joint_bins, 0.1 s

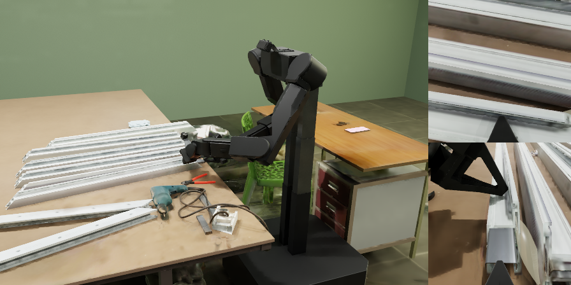R joints 22 2 11 -95 1 -3 -5, 327 -130 31, 97 15 -21, 15 -99 -1, 0. L joints 35 -9 -58 68 31 -25 -35, 441 -111 48, 23 -70 -67, -95 -31 -1, 0. Camera 947 1683 820, -32 -88 -34, -94 34 0

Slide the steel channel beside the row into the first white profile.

125 128 128 130 128 128 129 0 128 128 128 128 128 128 128 0
